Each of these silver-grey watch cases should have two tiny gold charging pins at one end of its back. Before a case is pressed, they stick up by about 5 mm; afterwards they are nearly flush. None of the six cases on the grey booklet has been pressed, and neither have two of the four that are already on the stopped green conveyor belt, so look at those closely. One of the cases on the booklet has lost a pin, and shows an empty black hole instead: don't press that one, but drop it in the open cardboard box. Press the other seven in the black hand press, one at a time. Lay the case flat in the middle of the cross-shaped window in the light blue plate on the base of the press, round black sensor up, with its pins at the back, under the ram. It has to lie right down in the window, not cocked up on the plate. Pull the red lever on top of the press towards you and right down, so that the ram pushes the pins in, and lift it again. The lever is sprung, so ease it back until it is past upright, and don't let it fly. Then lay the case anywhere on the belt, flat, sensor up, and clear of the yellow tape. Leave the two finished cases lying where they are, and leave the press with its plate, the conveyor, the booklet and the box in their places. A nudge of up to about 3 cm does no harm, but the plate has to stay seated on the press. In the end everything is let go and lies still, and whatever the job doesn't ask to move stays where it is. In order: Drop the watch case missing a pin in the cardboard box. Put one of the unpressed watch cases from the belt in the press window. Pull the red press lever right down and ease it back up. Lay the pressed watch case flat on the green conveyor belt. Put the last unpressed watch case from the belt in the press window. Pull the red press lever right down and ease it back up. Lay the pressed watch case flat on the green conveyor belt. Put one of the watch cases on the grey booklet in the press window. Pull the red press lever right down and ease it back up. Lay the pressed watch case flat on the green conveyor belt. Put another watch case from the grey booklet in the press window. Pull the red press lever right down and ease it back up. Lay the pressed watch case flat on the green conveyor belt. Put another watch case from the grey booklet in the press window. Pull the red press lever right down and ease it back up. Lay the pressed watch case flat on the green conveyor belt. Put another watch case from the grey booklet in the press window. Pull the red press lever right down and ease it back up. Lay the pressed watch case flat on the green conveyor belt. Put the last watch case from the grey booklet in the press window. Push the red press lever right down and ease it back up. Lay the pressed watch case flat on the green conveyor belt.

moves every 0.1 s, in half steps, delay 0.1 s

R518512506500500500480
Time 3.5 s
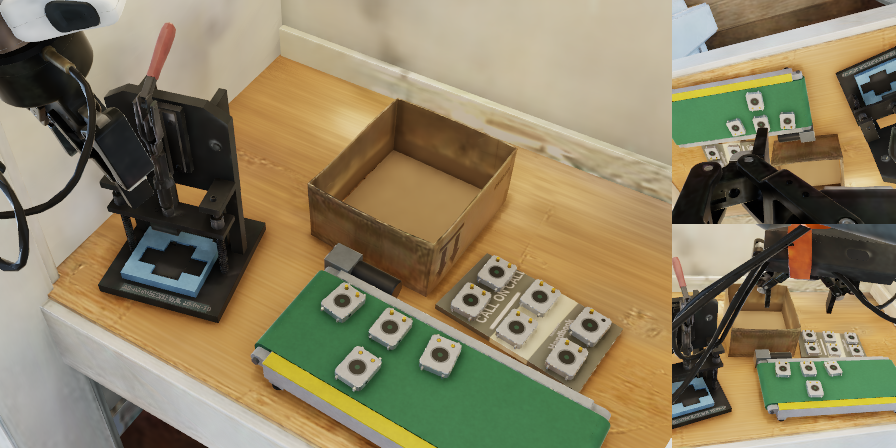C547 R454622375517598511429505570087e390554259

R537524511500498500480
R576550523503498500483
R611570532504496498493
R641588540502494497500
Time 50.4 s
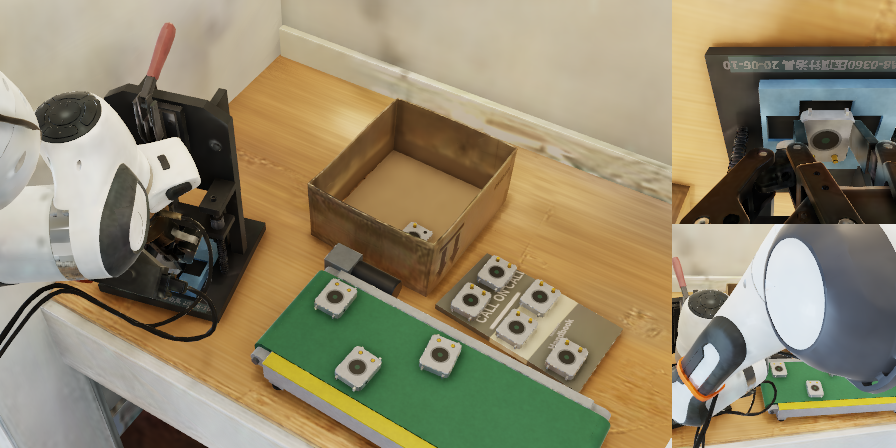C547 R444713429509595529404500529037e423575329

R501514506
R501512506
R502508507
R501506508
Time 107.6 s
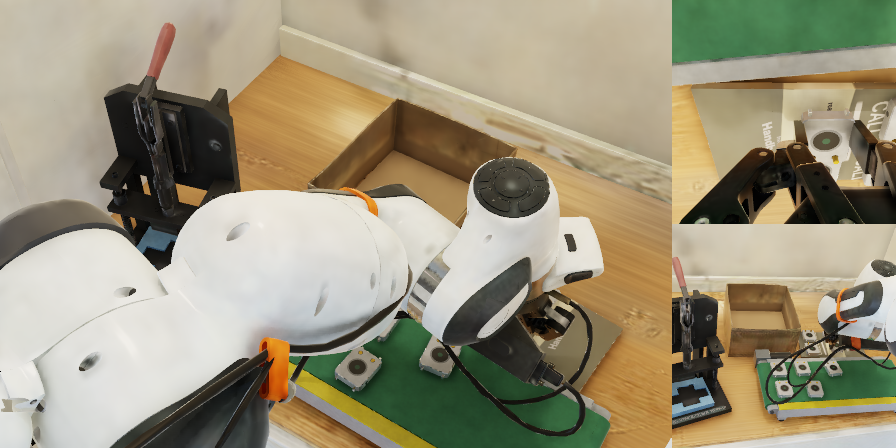C547 R556712406520595525421501561037e466600317

R389424493499492504490
R346454490498490503490
R322474489499488502490
R306484490500488500490
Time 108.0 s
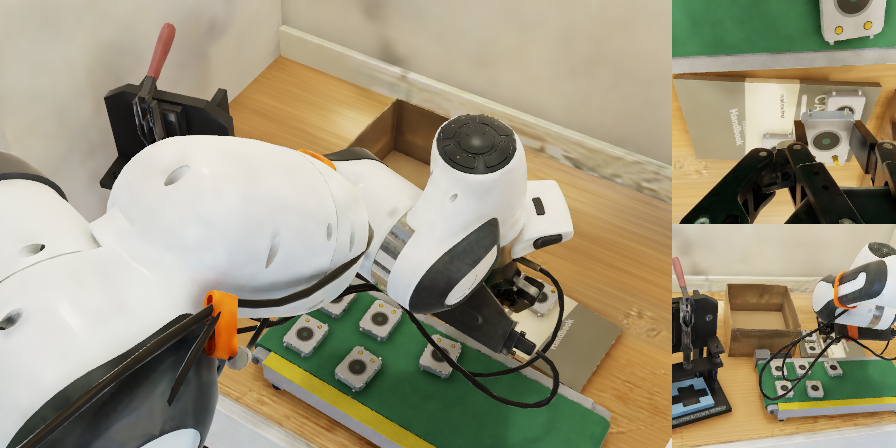C547 R539703407516595525417500556037e459587314

R302486489501490498490
R305484489502490497490
R307480488502490497490
R312478489504490495490
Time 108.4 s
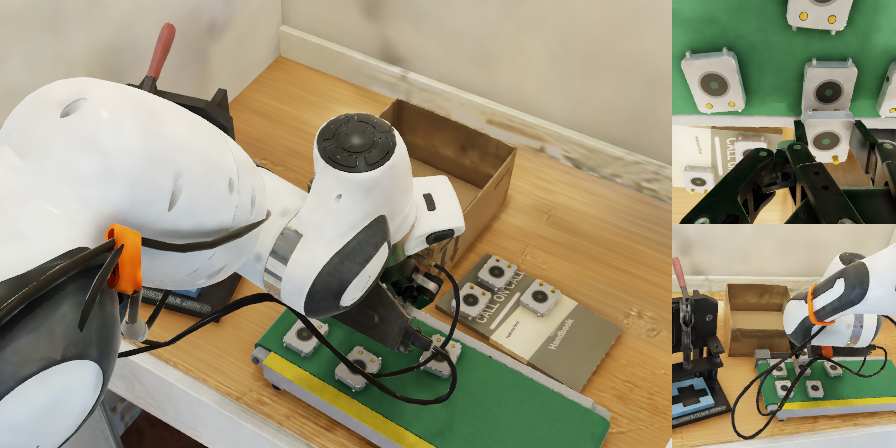C547 R512703407513596526413498550037e449576312

R315478492502490494490
R316476493502488494490
R318476497504488495490
R324480506504488495490
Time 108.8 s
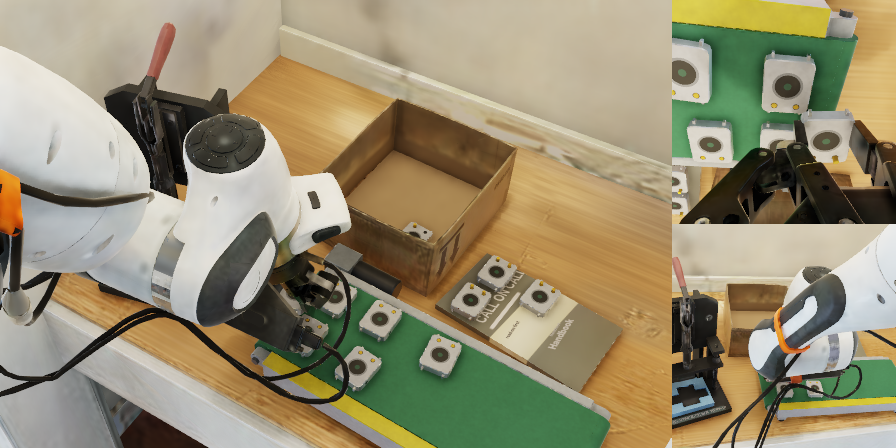C547 R483702405511596526410498543037e437567311

R327486518505488494490
R346502546505486494490
R365518571506486495490
R399532592507486498490
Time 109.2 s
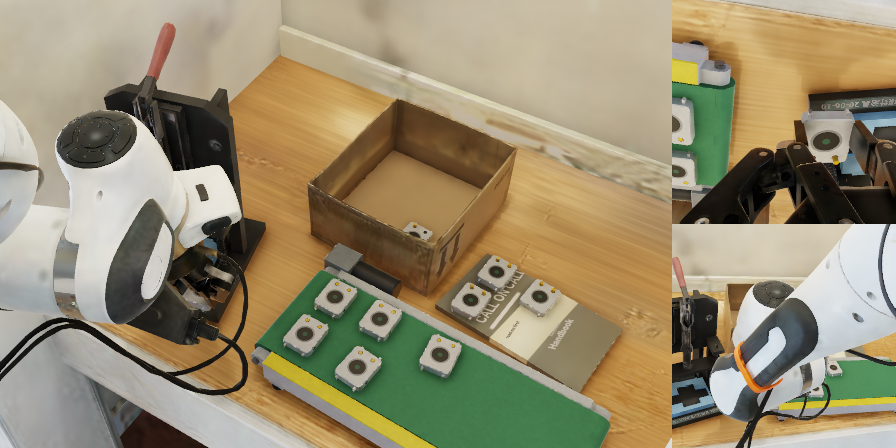C547 R455702407509596526406500535037e426563311

R427544605507488498490
R466548610507492498490
R492552612505496496490
R509546603505498496490
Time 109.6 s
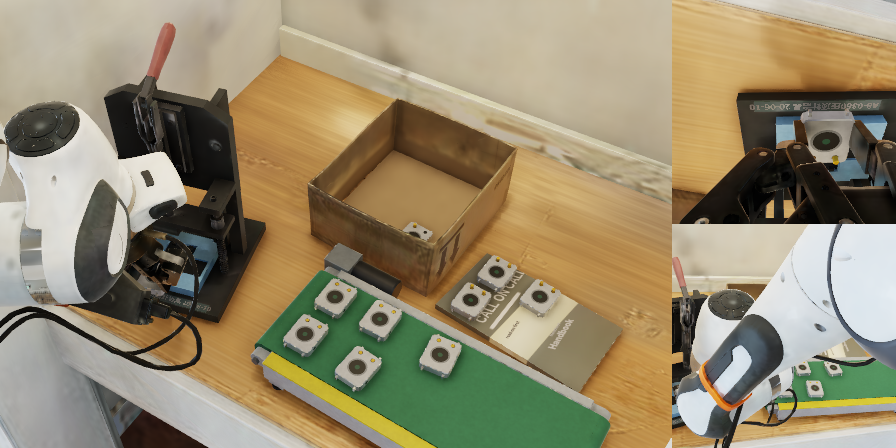C547 R441706415508596527404499529037e423566318

R518540592
R517528573
R513518558
R510510546
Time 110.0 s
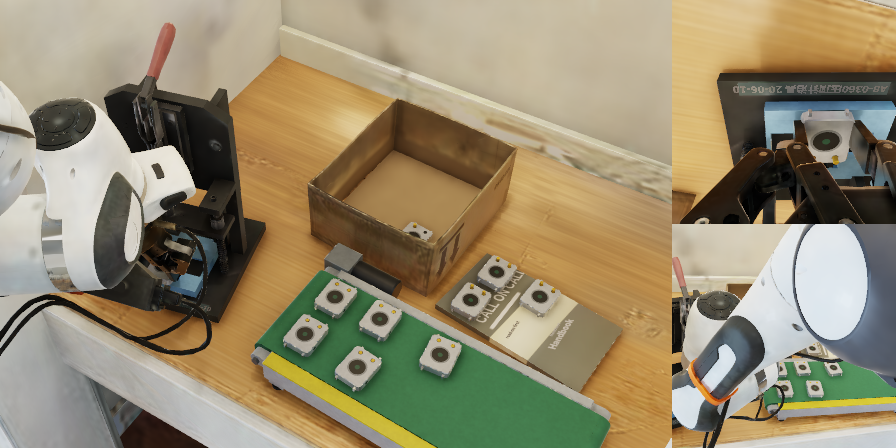C547 R443711423507596528404499528037e425572324

R508506539
R506504535
R504506531
R503506522
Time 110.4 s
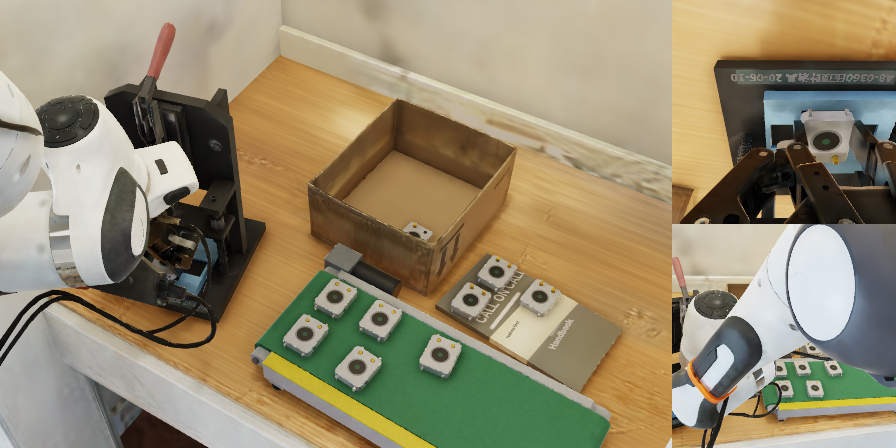C547 R443711426508595529404500528037e425573326

R502504514
R501502506
hold
R501496496
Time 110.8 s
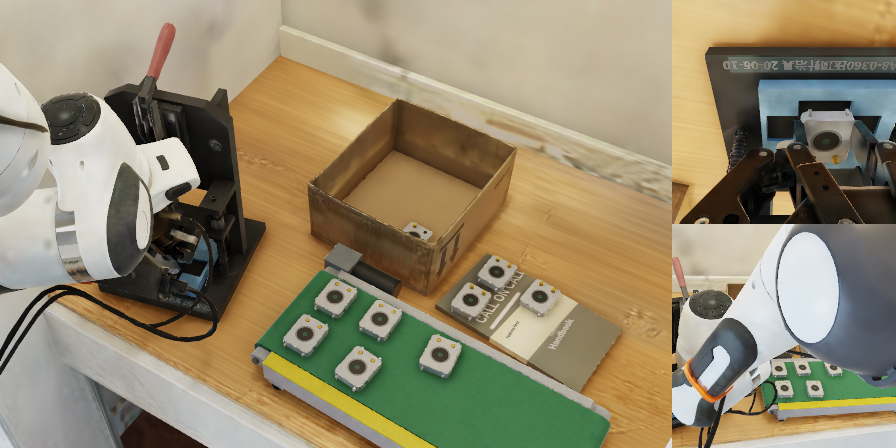C547 R443712429509595529404500528037e425575328

R501496496
R499496494
R498496496
R498496496
R498496496
R498496496
R498496496
R500502497
R500506500500502500490
R500512500
R499516502
R499516502
R499516502
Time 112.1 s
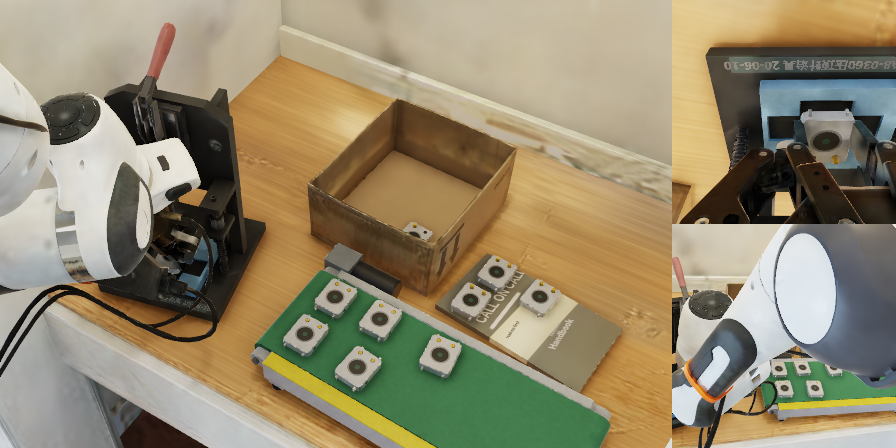C547 R444713429509595529404501529037e425575328

R500514503
R500512503
R501510506
R501506506
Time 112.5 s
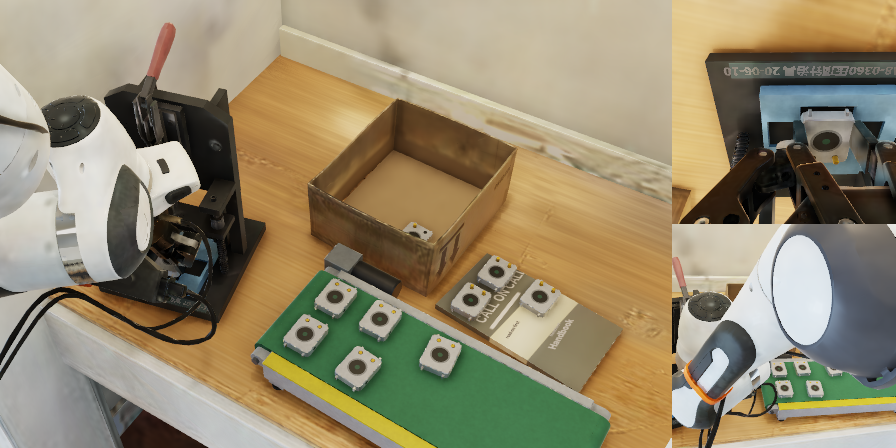C547 R443714428509595528404501529037e425575329

R501504508
R501500508
R501500508
R501498506
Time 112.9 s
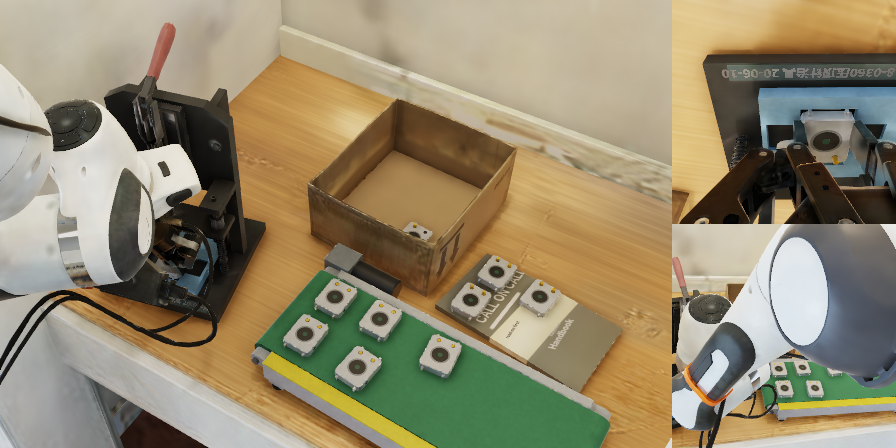C547 R444715429509595529404500529037e425576329

hold
hold
hold
hold
R500500497499500502519
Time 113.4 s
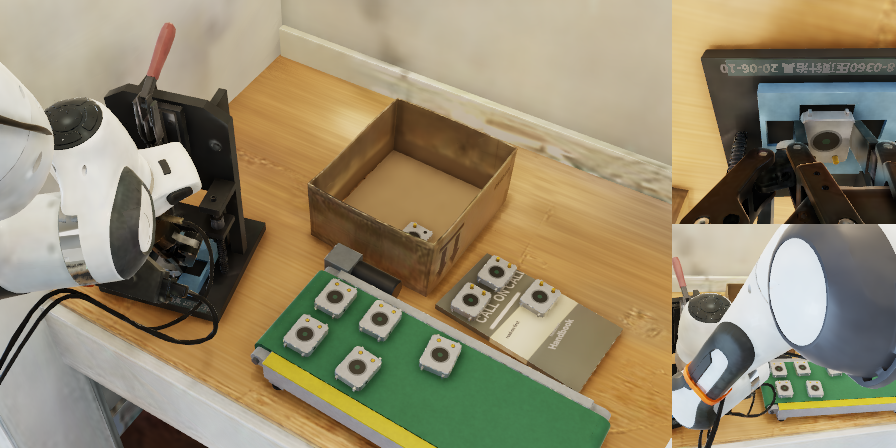C547 R444714429509595529404500529037e425576329

R500500497499500502519
R500500497499500502519
R500500497499500502511
R498488493
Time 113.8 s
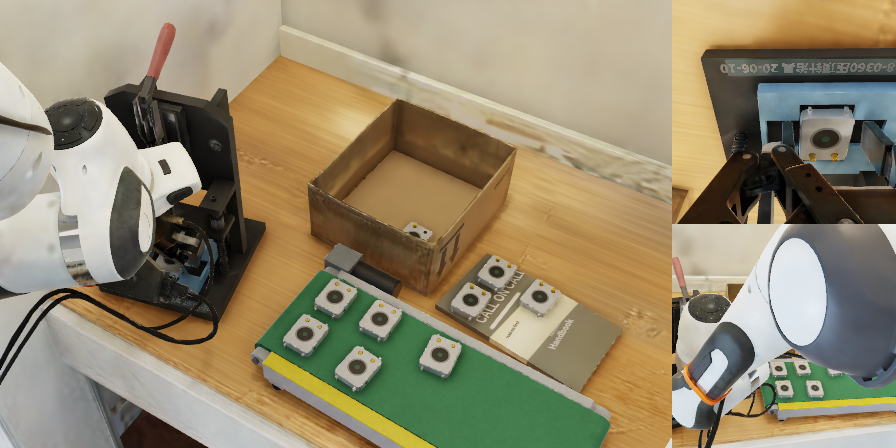C547 R444714429509595529404500529056e425576329

R497476488
R492452471
R487428455
R482390435497500500460
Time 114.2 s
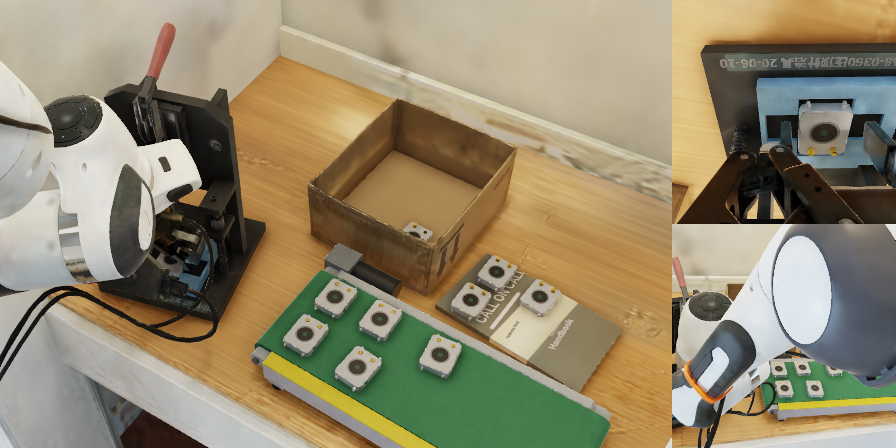C547 R444712430509595531404500529056e425575328

R478358420497500500460
R482330425494498501460
R486314433493498500465
R491308446493496500475
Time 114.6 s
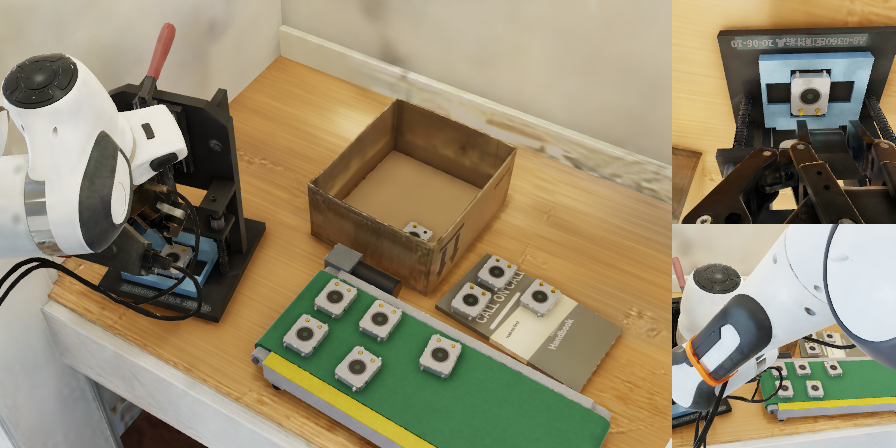C547 R442694426509594532405499530029e422565316

R491312456493496500485
R495322474494496501494
R499328494494496501500
R507340530496496502500
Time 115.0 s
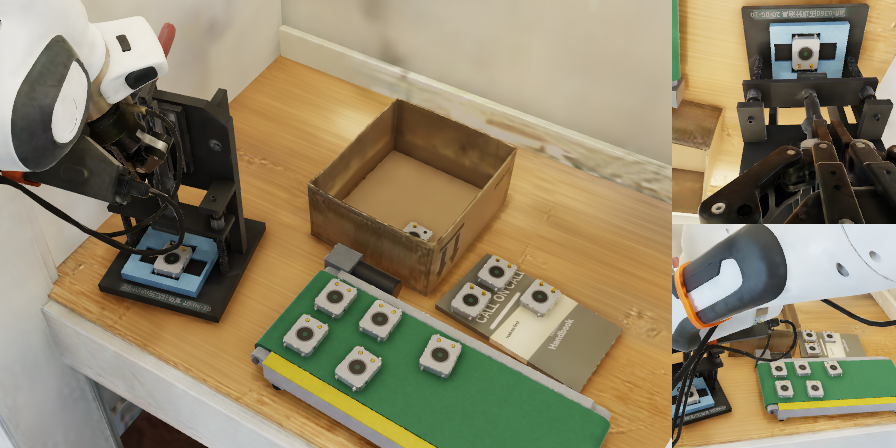C547 R443665424510594531405500531008e414556300

R513350558495496504500
R520366586495496506500
R524380607495494506500
R526408621495494506500
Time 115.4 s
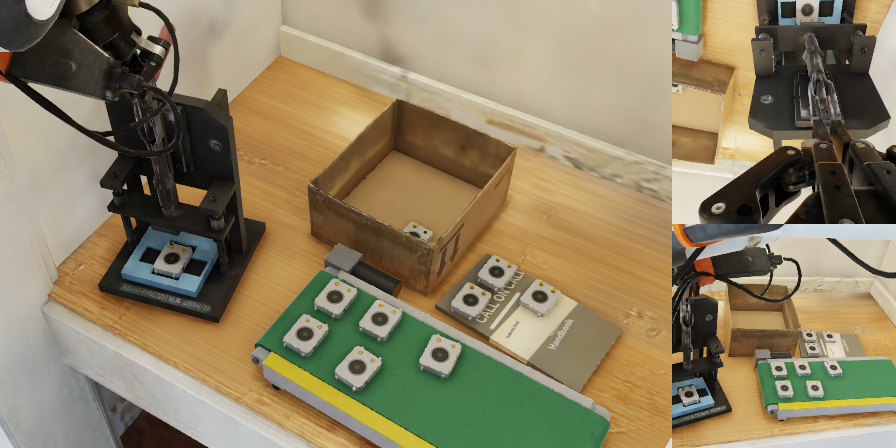C547 R446637433512594532405502532008e413556299

R528434628495494506500
R528474628494494505500
R526502623494494505500
R516532601495494504500
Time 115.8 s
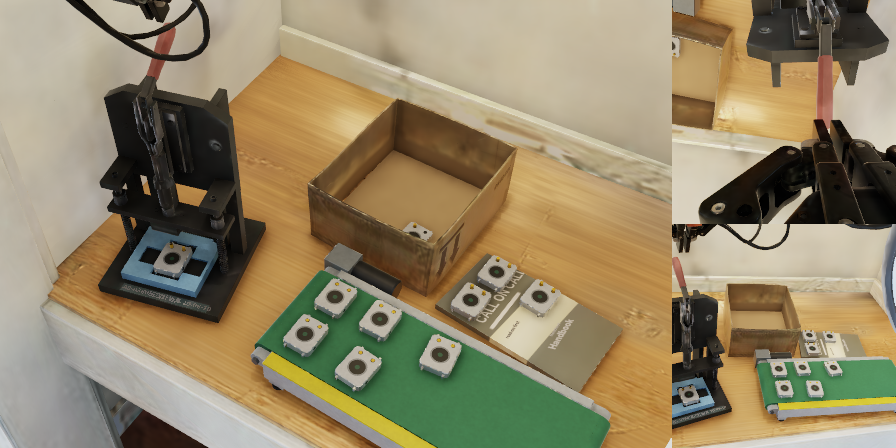C547 R451629448511594532405500531008e419561309

R509550577495496504500
R501560548493496502500
R495562529494498501500
R494554518
